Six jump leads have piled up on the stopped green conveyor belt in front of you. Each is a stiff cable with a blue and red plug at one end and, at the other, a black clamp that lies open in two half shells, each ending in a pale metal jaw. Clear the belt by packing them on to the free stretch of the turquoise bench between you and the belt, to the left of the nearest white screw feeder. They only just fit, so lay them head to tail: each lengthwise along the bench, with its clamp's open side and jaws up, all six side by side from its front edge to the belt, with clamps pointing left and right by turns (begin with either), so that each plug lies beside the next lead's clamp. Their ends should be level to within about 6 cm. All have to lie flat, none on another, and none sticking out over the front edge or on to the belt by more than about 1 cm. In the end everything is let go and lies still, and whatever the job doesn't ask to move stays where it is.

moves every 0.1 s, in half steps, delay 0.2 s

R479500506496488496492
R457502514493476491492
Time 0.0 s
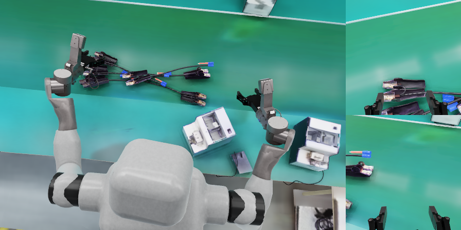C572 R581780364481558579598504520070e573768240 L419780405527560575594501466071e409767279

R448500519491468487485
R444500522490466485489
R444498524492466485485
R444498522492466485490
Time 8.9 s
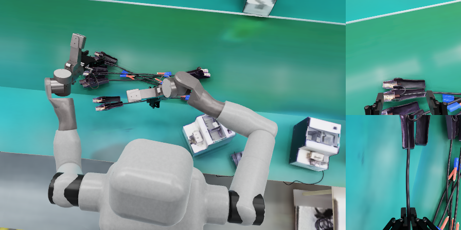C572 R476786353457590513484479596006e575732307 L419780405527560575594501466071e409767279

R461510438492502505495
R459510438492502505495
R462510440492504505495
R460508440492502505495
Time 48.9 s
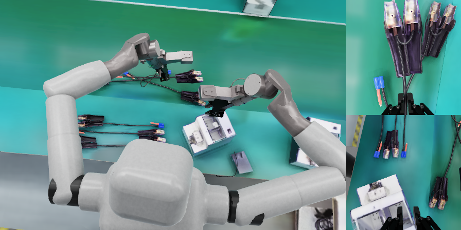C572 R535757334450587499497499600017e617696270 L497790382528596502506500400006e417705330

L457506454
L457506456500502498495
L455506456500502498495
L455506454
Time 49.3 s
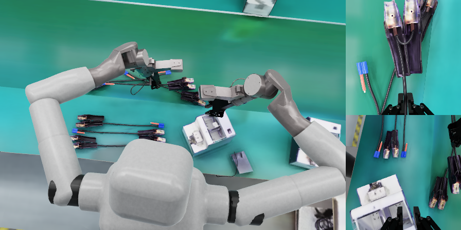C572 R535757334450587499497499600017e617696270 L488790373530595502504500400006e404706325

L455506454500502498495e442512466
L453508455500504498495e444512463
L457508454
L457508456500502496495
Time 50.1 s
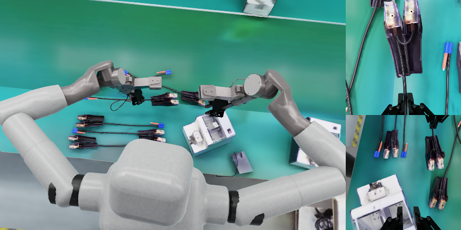C572 R535757334450587499497499600017e617696270 L470793356533594501501501400006e383707312

L464532463
L471534473
L480530478500502500495
L490518485
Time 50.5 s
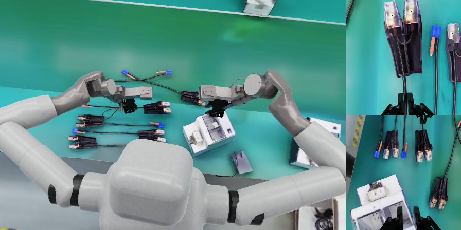C572 R535757334450587499497499600017e617696270 L463798349534594501500501400006e377708304

L495518492
L498520496
L496522496
L498520498
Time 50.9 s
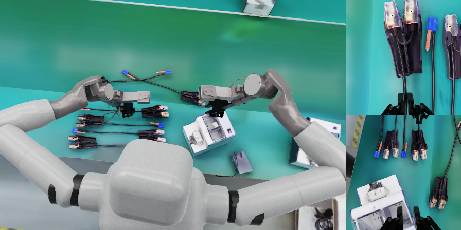C572 R535757334450587499497499600017e617696270 L461802347534594501499501400006e375709303

L500516500
L500516500
L500516500
L500516500
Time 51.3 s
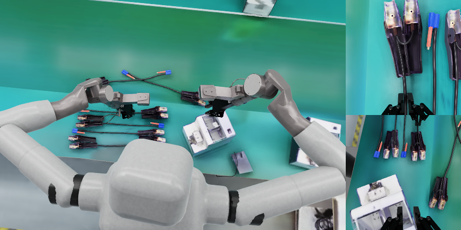C572 R535757334450587499497499600017e617696270 L460805346534594501500501400006e376710303

L500510500500502500514
L500504500500502500513e500510498
L500502500500500500511e500510496
hold
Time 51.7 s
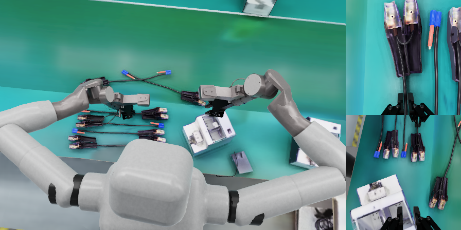C572 R535757334450587499497499600017e617696270 L460807346534594501499501400011e376711303

hold
hold
hold
hold
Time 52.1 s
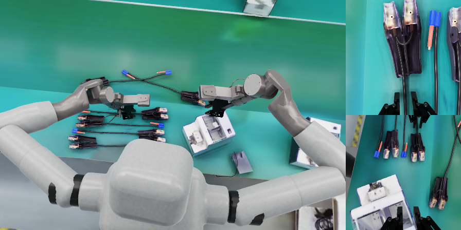C572 R535757334450587499497499600017e617696270 L460807346535594501499501400018e376712303

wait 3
L493464509498498504500
L488426517499498506500
L486424540503498508500
L477448551503496510500
L471472555501494512500
L470480557501494512500
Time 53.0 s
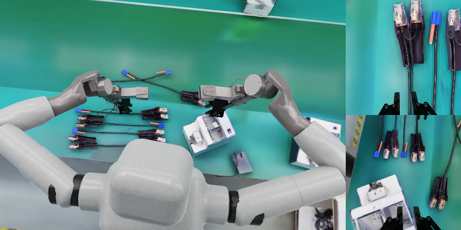C572 R535757334450587499497499600017e617696270 L457797351529596500501500400018e376708303

L467488556501496512500
L468492558499496512500
L467496556499496510500
L468496558499496510500e523500524
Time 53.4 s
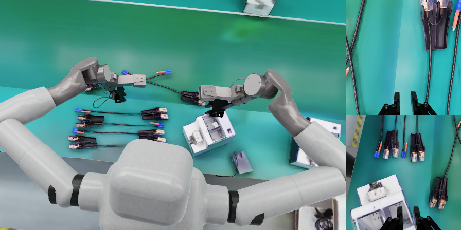C572 R535757334450587499497499600017e617696270 L450793361521598501505500400018e379705307

L465498556499494512500e525500524
L471496555499494510500
L473496551499496510500
L474496545501498510500
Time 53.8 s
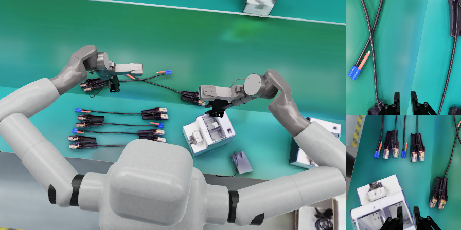C572 R535757334450587499497499600017e617696270 L443793372513599501509500400018e383704312

L481498534501498508500
L490500519
L494498517498500504500
L492498517e518484514
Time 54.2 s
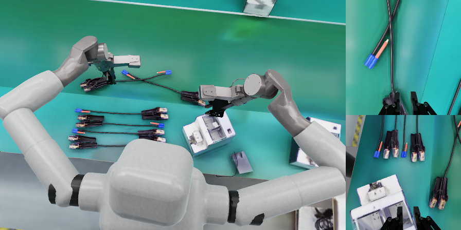C572 R535757334450587499497499600017e617696270 L438793380508600501511500401018e388702316

L492498519500498504500
L488498517
L493498513
L493498513498500504500
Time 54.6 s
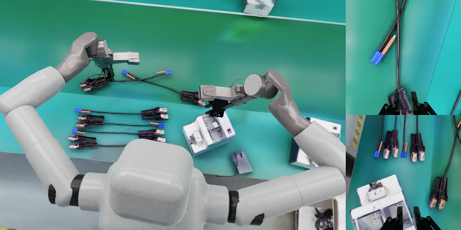C572 R535757334450587499497499600017e617696270 L436793383506600501512500401018e390701318

L493498513e517486512
L497498510
L495498507
hold
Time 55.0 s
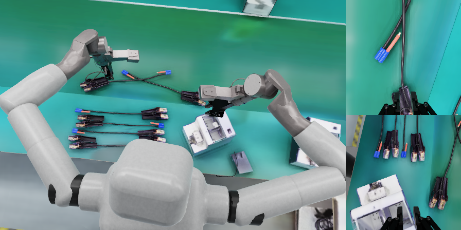C572 R535757334450587499497499600017e617696270 L435793386504600500513499401018e392700319

hold
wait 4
L502522500
L502546500
L502564496
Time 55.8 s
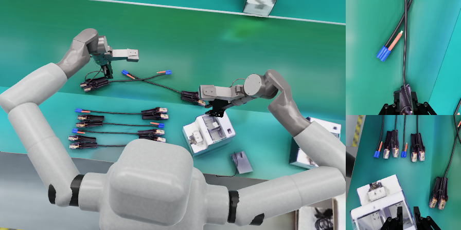C572 R535757334450587499497499600017e617696270 L435793387503600501512500401018e393700319

L502566496
L502552496
L502540496
L502526498
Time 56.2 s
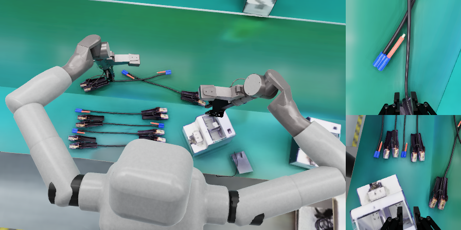C572 R535757334450587499497499600017e617696270 L435804387503600501512500401018e395704321

L502518498
L502510498500498500482
L502504500500498500482
L502502498500500500491
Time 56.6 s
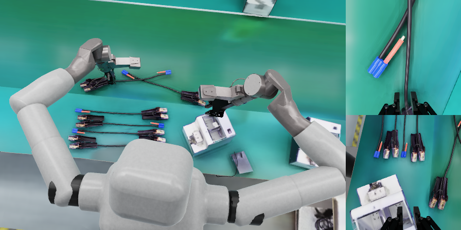C572 R535757334450587499497499600017e617696270 L435808386503600500512500401014e396707321

L502500498500500500495
L502500498500500500495
L502500498500500500495
L500492500
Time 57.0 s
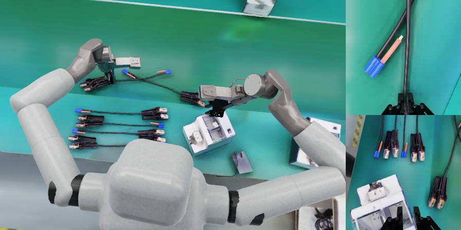C572 R535757334450587499497499600017e617696270 L435809386503600501513500401006e396707321

L500484500
L498458500
L498438502
L498418504
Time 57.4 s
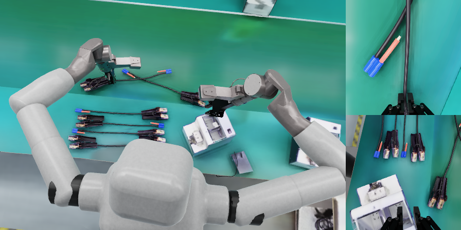C572 R535757334450587499497499600017e617696270 L435807386503600500513500401006e395706321

L498410504
L498442504
L498478504
hold
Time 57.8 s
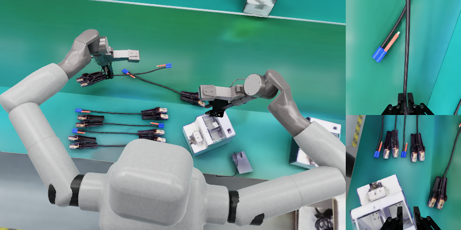C572 R535757334450587499497499600017e617696270 L435792386503600500513500401006e393699319

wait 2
L496504478500504500495
L496506458498510500495
L495510446498512502495
L498510444500512502495
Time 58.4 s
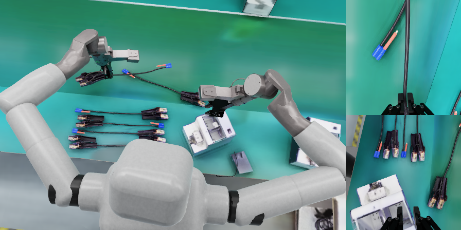C572 R535757334450587499497499600017e617696270 L435791384503600500511500401006e391698318

L498516442500512502495
L498518442498512502495
L496522444498512502495
L497526448500512500495
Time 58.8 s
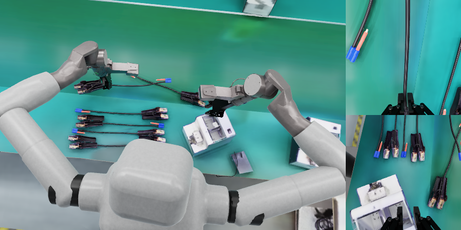C572 R535757334450587499497499600017e617696270 L434794373501600500503500400006e385698313

L498532456500512500495
L498536464498510500495
L499532472498508502495
L498518484
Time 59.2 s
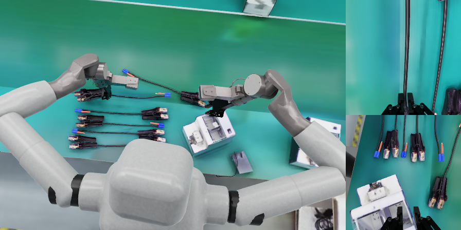C572 R535757334450587499497499600017e617696270 L433799364501600500494500400006e381699310

L501516492
L500520498
L500522496
L500518498
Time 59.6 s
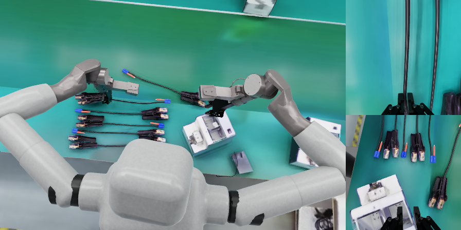C572 R535757334450587499497499600017e617696270 L433803361500600499492499400006e381700310

L502514498500502500495
L502514500
L500516500
L500516500
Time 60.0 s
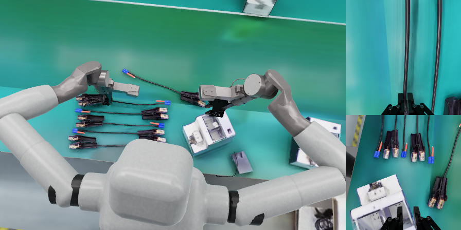C572 R535757334450587499497499600017e617696270 L433806361500600499491499400006e381702310

L500510500498500500514
L500504500498500500513
L500502500500500500510
hold
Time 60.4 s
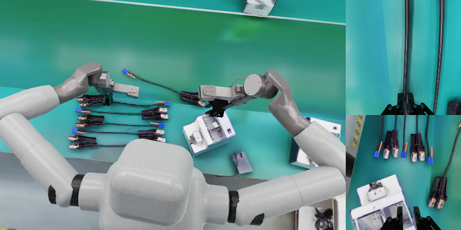C572 R535757334450587499497499600017e617696270 L433808361500600499491499400012e382702310

hold
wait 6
R491510513498504498500 L494470503
R482520524498508496500 L488442505
R482522520498506496500 L489438513
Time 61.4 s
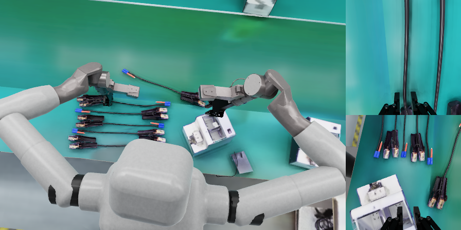C572 R535757335450587500498499600017e617696271 L433807360500600499491499400017e382702310

R478526524500506496500 L474448519
R473534535500510496500 L456452523
R469540535498512496500 L445460528502498500509
R469540535497512494500 L443468530502498500509
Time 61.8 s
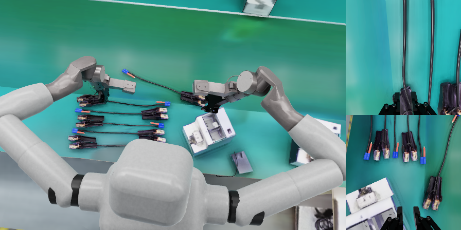C572 R531761341452588503504499600017e614696277 L429797362500600498490498401017e379698307

R469538535497512494500 L443476528502498500512
R467538535497512494500 L443478528502498500507
R470538537498512496500 L443480528502498500508
R468538537498512496500 L441482528502498502505
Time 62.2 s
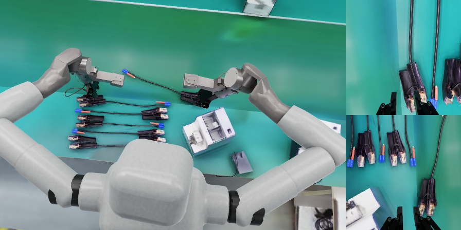C572 R525768349456590506514500599017e609697286 L419792366500600499490499401029e376695304

R468538537497512494500 L441484528500498502508e498484496
R466538538497512494500 L440484526500498500506e500482498
R468538537498512496500 L439482528502498502508
R468538537498512496500 L441482528502498502505
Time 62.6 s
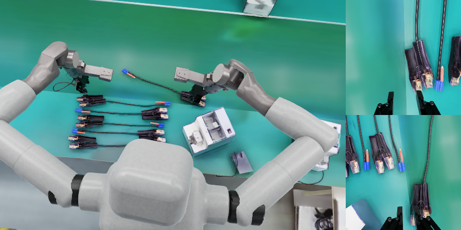C572 R520775357460591510523500597017e603700295 L408789371500600499490499401038e375694302

R468538537498512496500 L441484528500498500507
R465538536498512496500 L440484526500498500505
R480524520498506496500 L464490518
R482522516498506498500 L469492515502498500523
